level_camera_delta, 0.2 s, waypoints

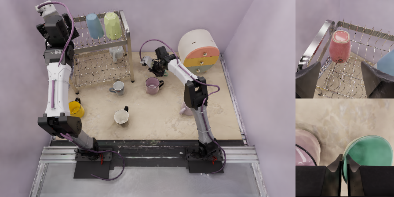R 65 886 679, -40 85 33, 32 -20 92, 6. L -392 501 624, -50 15 85, 85 -10 52, 76. Camera 954, 1 87 49, 100 -1 0

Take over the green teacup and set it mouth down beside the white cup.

R489434509506514522494 L547473457520514481501
